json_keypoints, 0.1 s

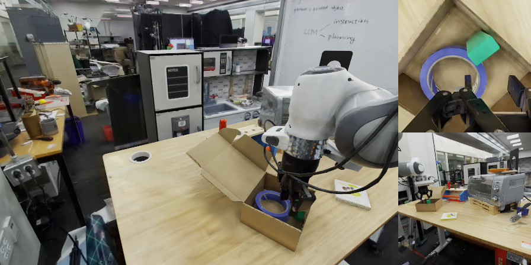R 475 230 71, -1 -3 -100, -88 48 0, 46. Camera 266 634 475, 76 -47 -44, -52 -85 0
{"arm": {"points": [476.6, 232.6, 191.4, 504.2, 213.7, 71.4, 446.0, 245.4, 71.4]}}

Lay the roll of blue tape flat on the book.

{"arm": {"points": [485.7, 238.2, 180.6, 515.2, 222.4, 60.7, 456.4, 253.1, 60.5]}}
